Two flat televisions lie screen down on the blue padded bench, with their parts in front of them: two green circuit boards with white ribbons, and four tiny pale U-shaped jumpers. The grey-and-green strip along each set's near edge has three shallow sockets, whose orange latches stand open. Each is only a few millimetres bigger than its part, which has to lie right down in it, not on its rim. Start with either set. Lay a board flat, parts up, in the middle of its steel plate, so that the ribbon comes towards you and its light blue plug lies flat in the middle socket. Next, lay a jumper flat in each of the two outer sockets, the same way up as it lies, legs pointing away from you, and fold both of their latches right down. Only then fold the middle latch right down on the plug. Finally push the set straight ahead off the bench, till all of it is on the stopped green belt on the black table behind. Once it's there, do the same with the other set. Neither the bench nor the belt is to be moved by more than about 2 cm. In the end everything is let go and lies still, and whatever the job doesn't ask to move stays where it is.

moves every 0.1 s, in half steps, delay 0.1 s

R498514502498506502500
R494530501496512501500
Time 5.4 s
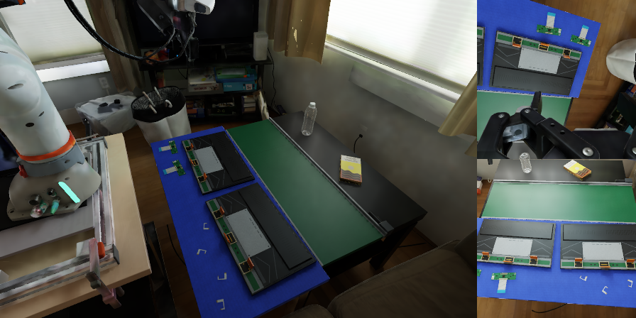C542 R454578459484596524443471577089e378470372

R489558504493522503460
R483582504491530502460
R483578504491528502460
R478584506491532502471
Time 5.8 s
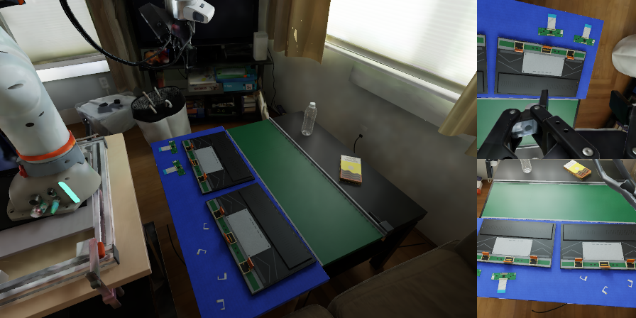C542 R453585459484596522451473583070e380470374

R480586508491534502481
R480586508493536503492
R478592507493538505500
R476596507491540504500
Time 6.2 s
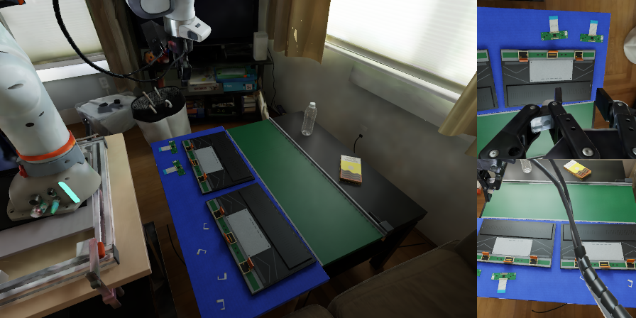C542 R450598459486597519465477591046e385471379

R478594506491538502500
R476596507491540502500
R476596507491540502500
R478592507491538502500
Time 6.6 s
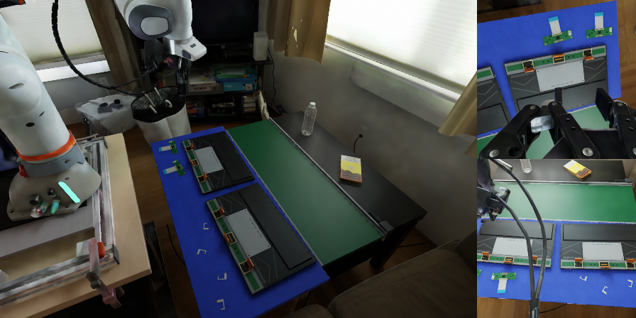C542 R447612460488598517482481597046e391472385

R478594507491540502500
R478596507491540502500
R478594507491538502500
R476596507492538500500
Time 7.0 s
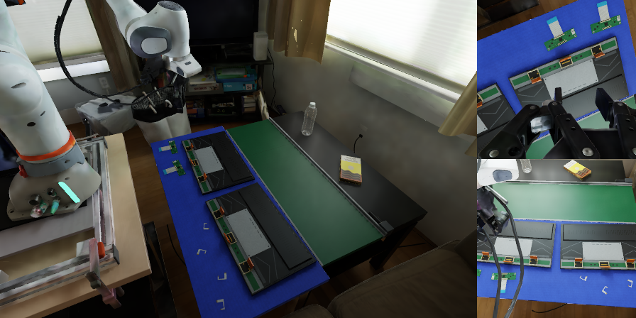C542 R444625461489598514501486599046e399475393

R478598507492540500500
R478594507492538500500
R480596506492538500500
R486598507492540500500
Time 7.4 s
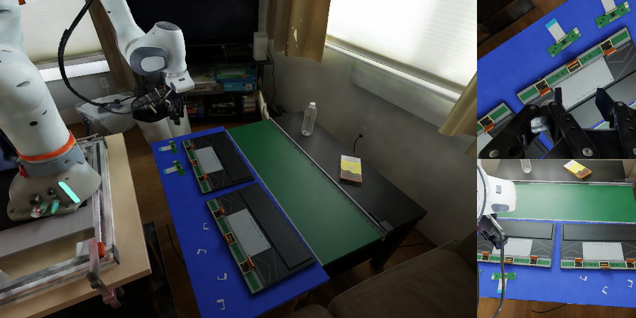C542 R440639461491599512519490598046e406481403

R490594510494540501500
R492598510494540501500
R491600512492540498500
R492598510492540498500
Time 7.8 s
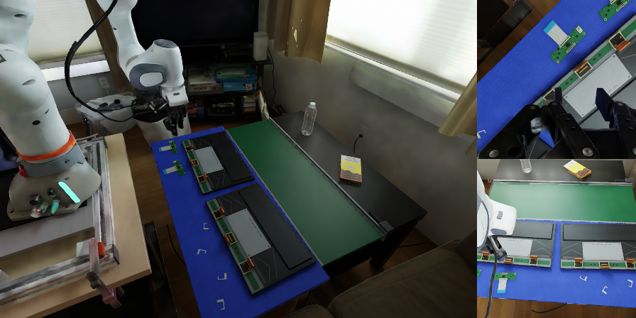C542 R437652461492599510536494593046e412489413

R489602512492540498500
R489604512492540498500
R492600510493540496500
R494602509493540496500
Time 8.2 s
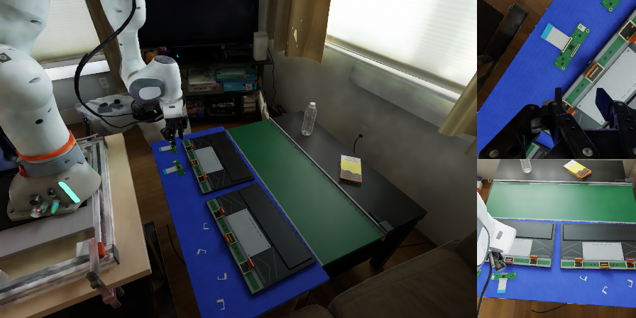C542 R434665462494600507553497585046e416500424

R494604509493540496500
R494598507493538496500
R498602508493540494500
R501604506493540494500
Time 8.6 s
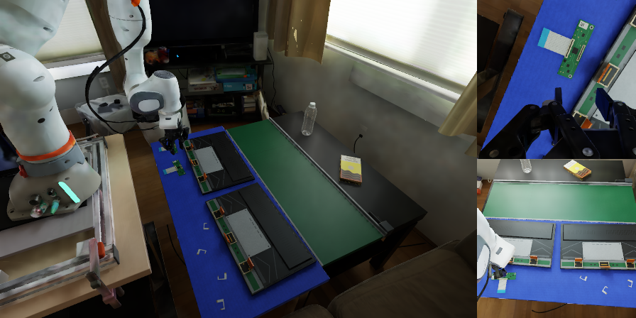C542 R432679463495600504568500574046e417512433

R503586507495534495500
R505582505495532495500
R507576504495530495500
R509562504497524495500
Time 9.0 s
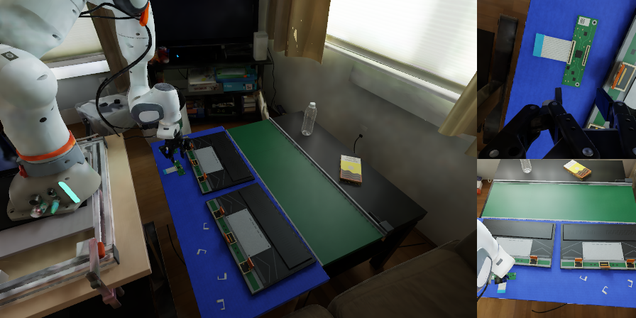C542 R430692463497600502579501562046e417523439

R509556504497522495500
R508548502497520495500
R508542500497518495500
R508530502497514495500
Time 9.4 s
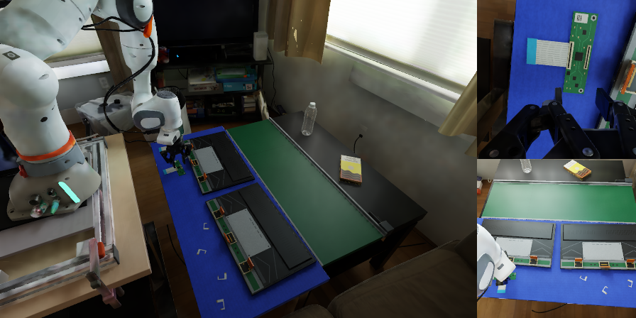C542 R431699464498600501584502553046e417531442

R508526502499510496500
R506524501499508496500
R506522499499508496500
R505518497499508496500
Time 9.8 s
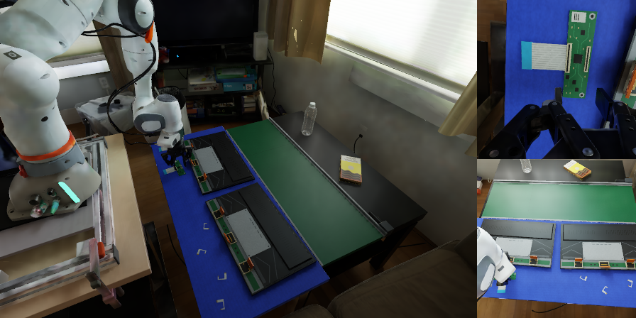C542 R431703464498600500586501550046e417535443

R505514497499506496500
R504510499
R502506498
R502506498
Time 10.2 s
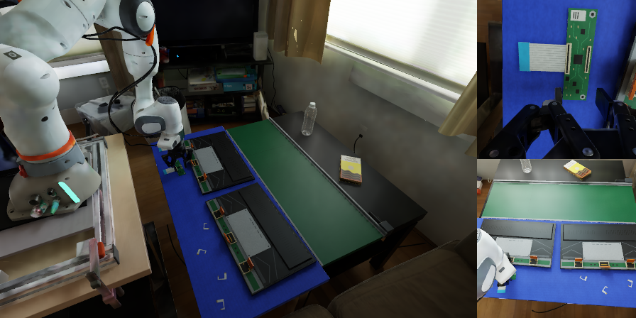C542 R431705464499600500587501549046e417537444

R503504497
R503504497
R503506497
R503506497
R502506498
